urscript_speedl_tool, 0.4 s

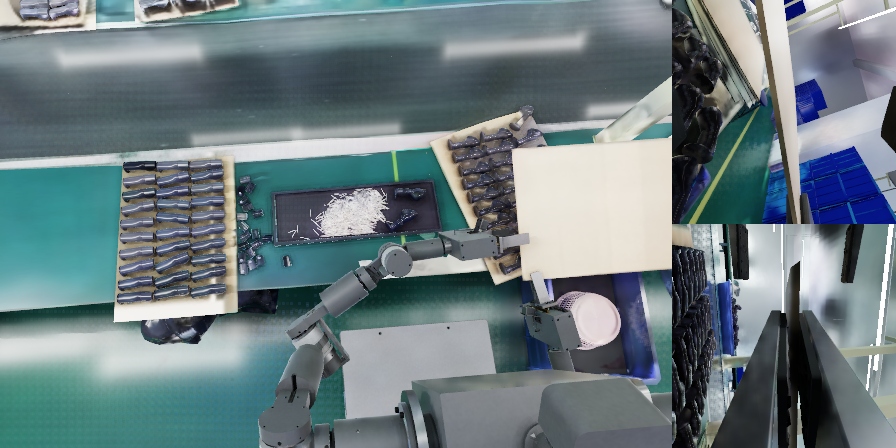R 482 1022 155, -28 -24 93, 2 -97 -25, 3. L 428 992 249, 99 2 16, 8 -92 -38, 86. Camera 1139, 0 96 27, 100 0 0

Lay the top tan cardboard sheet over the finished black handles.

speedl(in_tool([0.000, 0.000, 0.000, 0.00, 0.00, 0.00]), a=5) # right
rq_move(255) # right
speedl(in_tool([0.035, -0.013, 0.056, -0.04, 0.35, -0.25]), a=5) # left
rq_move(0) # left
